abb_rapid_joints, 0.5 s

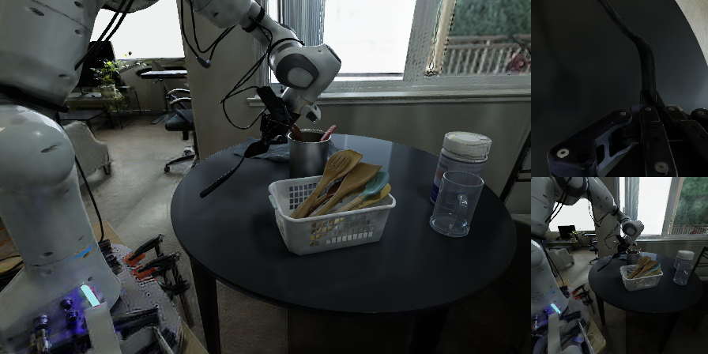R joints 5 30 -9 -98 39 104 -16, 586 106 159, -27 56 -79, 16 83 53, 4. Camera -1 -569 499, 59 67 -46, 74 -68 -3
MoveAbsJ [5.1,30.0,-9.1,-98.5,38.9,103.6,-16.0], vmax, fine, tool0;
g_MoveTo 3.8;

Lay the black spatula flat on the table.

MoveAbsJ [1.7,36.8,-7.4,-99.6,44.0,102.2,-17.5], vmax, fine, tool0;
g_MoveTo 0.0;
